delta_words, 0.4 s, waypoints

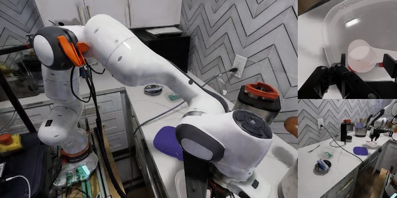R 184 536 200, -2 100 1, 10 -1 100, 64. Camera 592, -1 57 82, 100 2 0

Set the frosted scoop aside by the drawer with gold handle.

R right 1 down 6 near 4 tipnear 1 cw 1 tipright 1 open 1
